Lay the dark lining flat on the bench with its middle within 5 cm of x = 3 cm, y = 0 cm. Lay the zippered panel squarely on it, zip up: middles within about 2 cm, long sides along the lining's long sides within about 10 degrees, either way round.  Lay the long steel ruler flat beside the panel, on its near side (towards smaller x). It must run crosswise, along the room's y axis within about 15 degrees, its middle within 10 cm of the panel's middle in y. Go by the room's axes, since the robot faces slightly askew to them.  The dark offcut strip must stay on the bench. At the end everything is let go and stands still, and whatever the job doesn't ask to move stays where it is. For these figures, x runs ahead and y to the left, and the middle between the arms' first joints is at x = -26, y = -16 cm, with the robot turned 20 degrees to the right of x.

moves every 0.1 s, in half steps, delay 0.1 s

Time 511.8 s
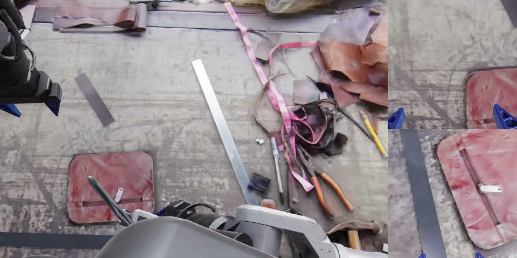C569 R477689272436574519528500596041e581631239 L420679329500600496600500502075e380597285

R508496499
Re499508492
hold
hold
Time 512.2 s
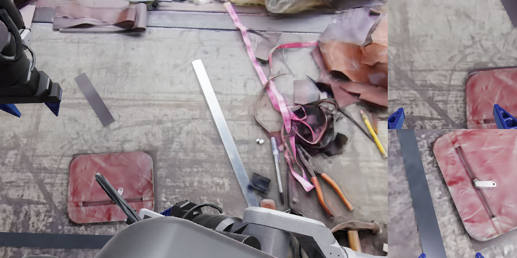C569 R478688272436575520530500596041e582631238 L420679329500600496600500502075e380597285

hold
hold
hold
hold
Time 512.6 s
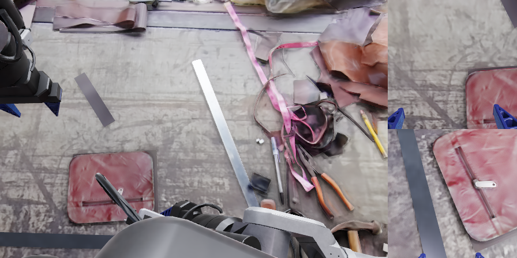C569 R478688272436574520530500596041e582631238 L420679329500600496600500502075e380597285

hold
hold
hold
hold
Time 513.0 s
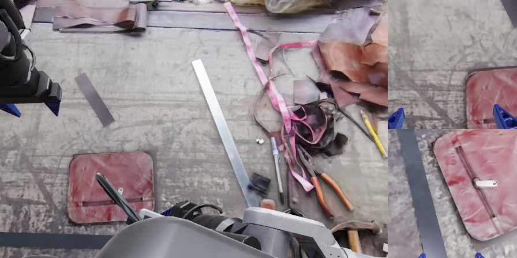C569 R478688272436575520530500595042e582631237 L420679329500600496600500502075e380597285

hold
hold
hold
hold
